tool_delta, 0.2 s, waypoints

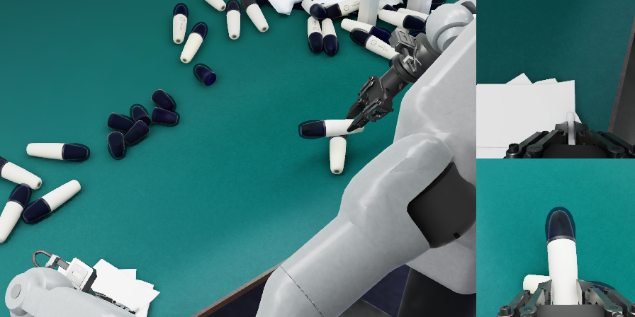R 240 1164 1207, -57 82 -4, -9 -1 100, 29. L -196 1215 767, 34 81 48, 82 0 -58, 9. Camera 1262, 0 73 69, 100 0 0

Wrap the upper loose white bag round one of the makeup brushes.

R517499510505498491471 L528512521499500500491
